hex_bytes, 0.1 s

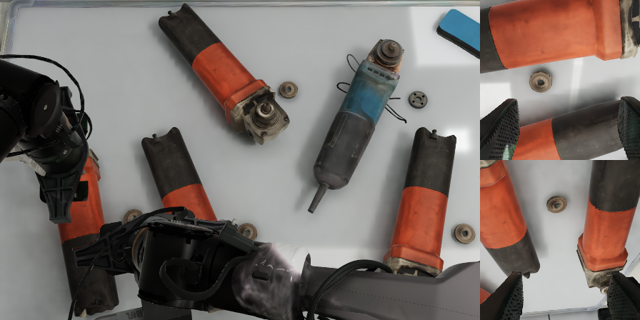R -118 684 172, -28 90 33, -95 -21 -24, 51. L -218 718 267, 0 100 4, -9 -4 100, 58. Camera 886, -1 93 37, 100 1 0

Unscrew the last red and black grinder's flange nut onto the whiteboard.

800800800800800800808800800800800800800693
